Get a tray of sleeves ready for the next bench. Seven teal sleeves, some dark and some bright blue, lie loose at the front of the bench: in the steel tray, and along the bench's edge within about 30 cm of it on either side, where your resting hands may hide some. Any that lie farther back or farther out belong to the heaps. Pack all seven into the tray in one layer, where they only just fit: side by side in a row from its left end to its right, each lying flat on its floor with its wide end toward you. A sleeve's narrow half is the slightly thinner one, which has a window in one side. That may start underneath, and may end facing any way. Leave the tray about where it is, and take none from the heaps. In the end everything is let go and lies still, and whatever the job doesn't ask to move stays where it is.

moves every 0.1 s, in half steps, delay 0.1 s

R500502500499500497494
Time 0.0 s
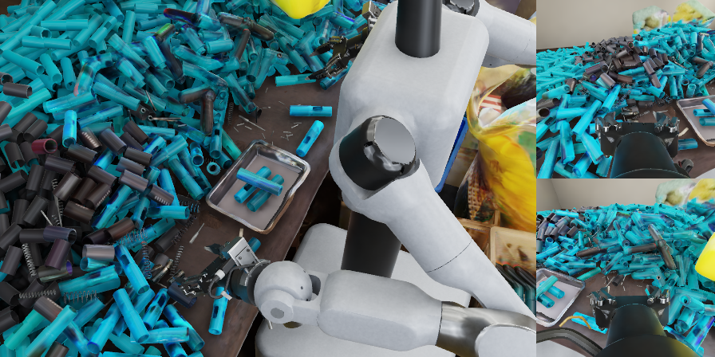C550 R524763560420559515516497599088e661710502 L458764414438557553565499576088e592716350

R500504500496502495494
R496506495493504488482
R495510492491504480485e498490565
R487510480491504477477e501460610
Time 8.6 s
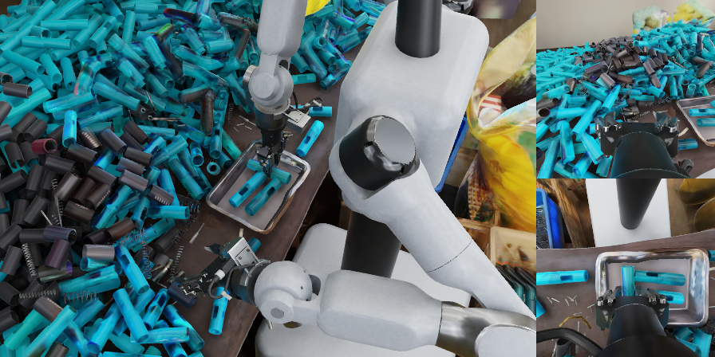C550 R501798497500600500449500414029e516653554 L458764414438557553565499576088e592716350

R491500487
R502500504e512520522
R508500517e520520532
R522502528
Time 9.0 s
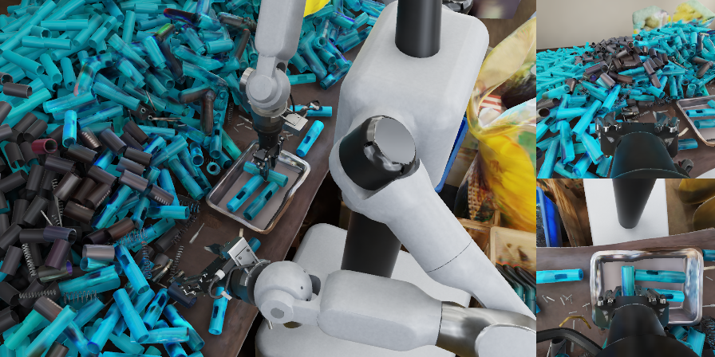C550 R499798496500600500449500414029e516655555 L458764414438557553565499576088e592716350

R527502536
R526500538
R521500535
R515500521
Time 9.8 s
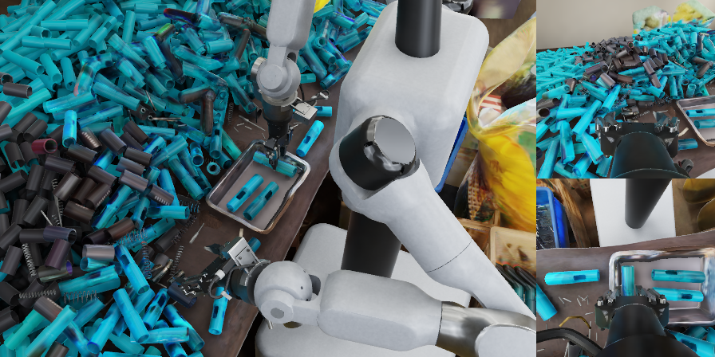C550 R505799505500600500449500414035e523654561 L458764414438557553565499576088e592716350

R502498501500500500492e504504505
R503500499498500499490
R503500499501500498492
hold
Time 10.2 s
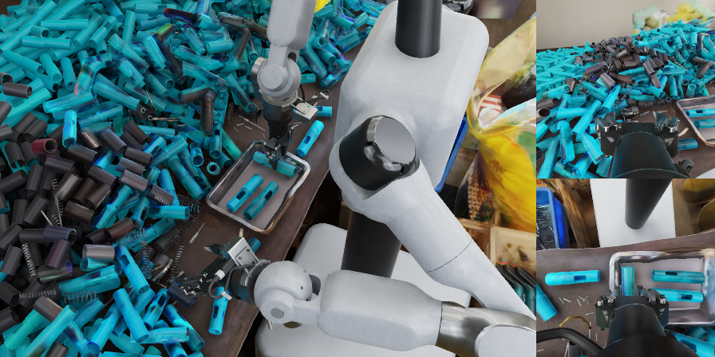C550 R505799505500600500449500414033e523655562 L458764414438557553565499576088e592716350

R496500502
hold
hold
hold
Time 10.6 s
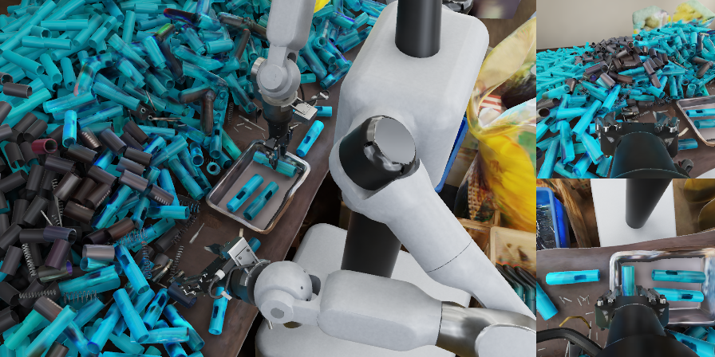C550 R505798505500600501449501414032e523654561 L458764414438557553565499576088e592716350

hold
R501482498
R501464498498498499500
R490444489497480501500
R482436484499464502500
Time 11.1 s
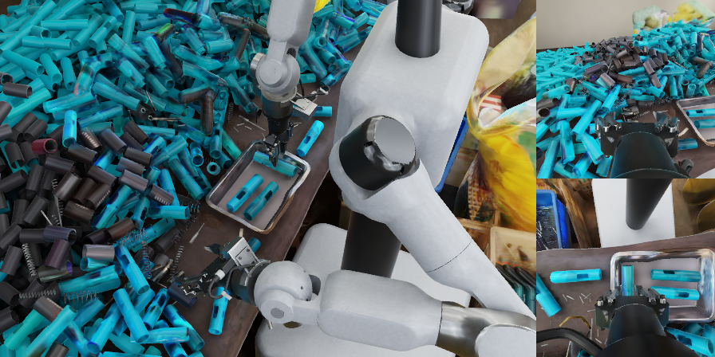C550 R505794505501600500451500413032e524651561 L458764414438557553565499576088e592716350

R470452473501444503500
R467476467502428501500
R462492464500424500509
R458496466500424500509e473512476
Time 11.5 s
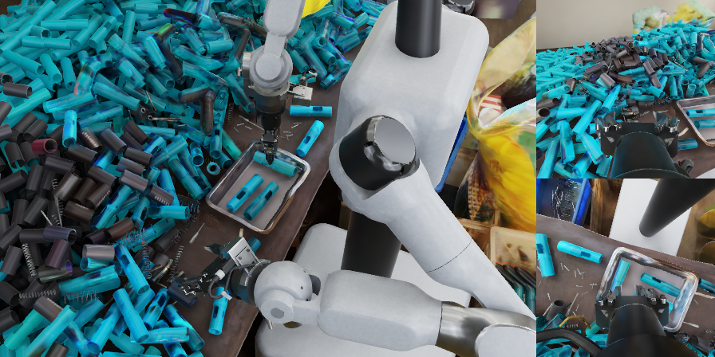C550 R500786499500600500493500400033e521644555 L458764414438557553565499576088e592716350

R458498466500426500513e476522485
R462504459498426499508
R463508462500426500508
R462512464500426500500
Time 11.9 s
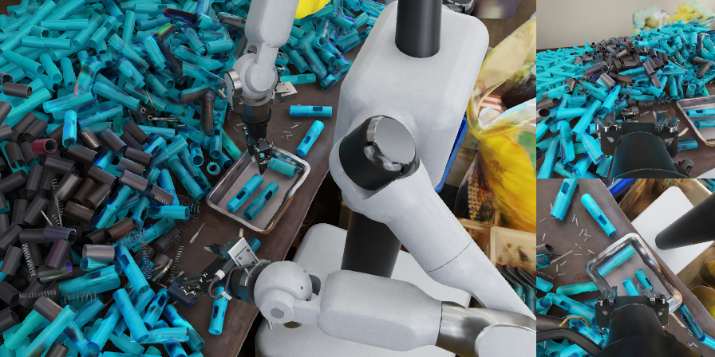C550 R492786492500600500548500412046e515646550 L458764414438557553565499576088e592716350

R470516469498438499500
R476518475498452499500e473498457
R490516486500476500500e478486457
R493510500502492501500
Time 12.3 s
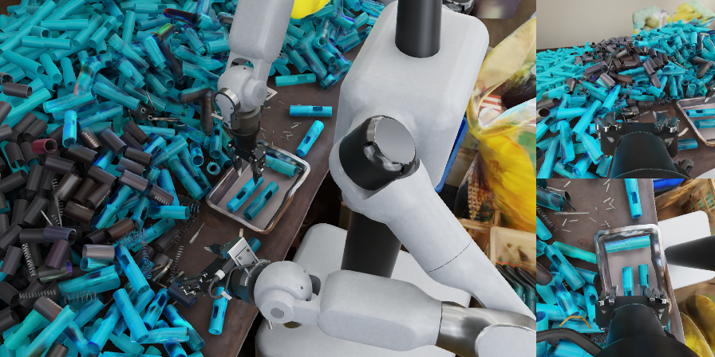C550 R486789486500600499579499439049e510649544 L458764414438557553565499576088e592716350

R498506506
hold
hold
hold
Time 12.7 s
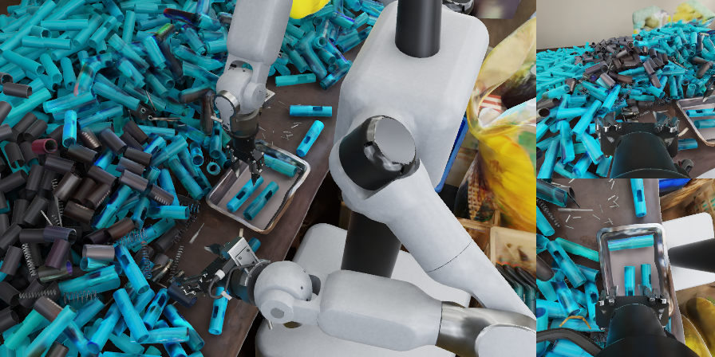C550 R485790486500600500581500441049e509648541 L458764414438557553565499576088e592716350

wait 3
R503502499
R505506496500502500500
R506516494500502500491
R509526494500502500491e486512484
R504532498500502500493e486518484
R502534501
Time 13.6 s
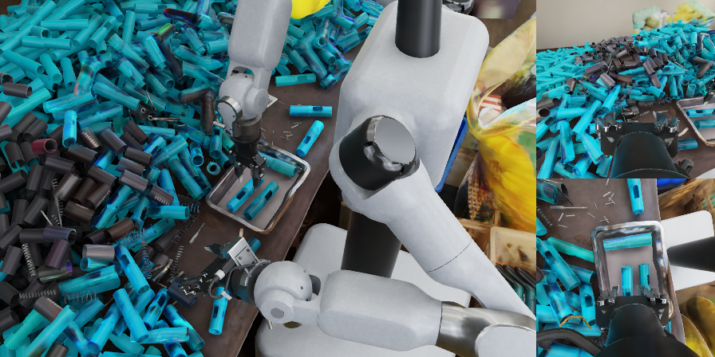C550 R487794485500600499580500440042e507650540 L458764414438557553565499576088e592716350

R498530503
R499524502
R497510501502500501479
R497502501502500501479
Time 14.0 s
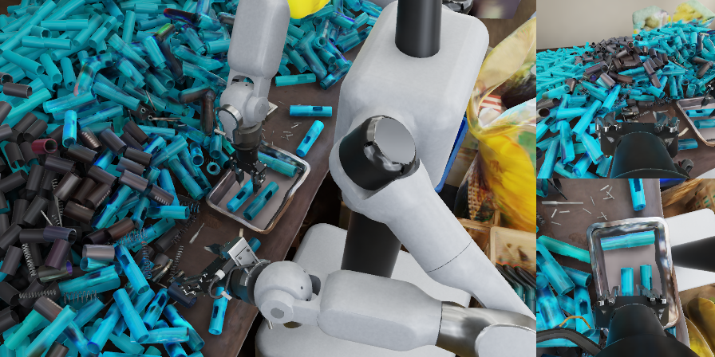C550 R487799485500600500580500440038e506654539 L458764414438557553565499576088e592716350

R498498499500500500485e503506507
R500498500500500500491e502506508
R498498499500500500491
R498498499500500500491
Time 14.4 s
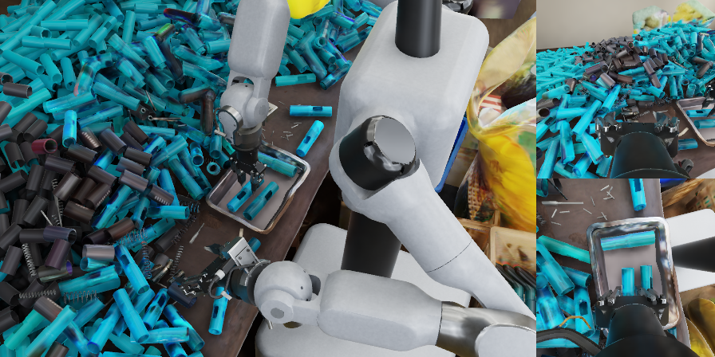C550 R487800485500600500580500440029e506654539 L458764414438557553565499576088e592716350

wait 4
R500482500
R500464500
R507440504500520500490
R517430511500540500490
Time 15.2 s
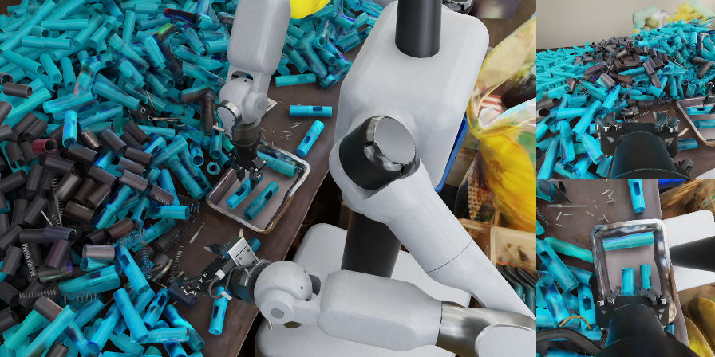C550 R487794485500600500577500437029e507651541 L458764414438557553565499576088e592716350

R524446518502560501490
R531468518499574502490
R538488522500580500490
R537498528501582498490
